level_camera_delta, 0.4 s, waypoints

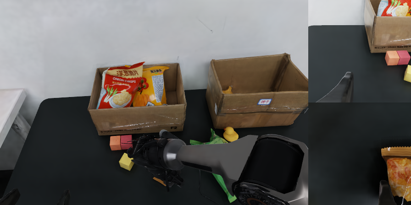R 14 640 284, 19 96 19, 76 -2 -65, 41. L -239 435 149, 7 35 93, 100 -4 -6, 100. Camera 656, -3 74 67, 100 4 0

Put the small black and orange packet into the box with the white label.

R510457502502492499498 L521462515484504482500
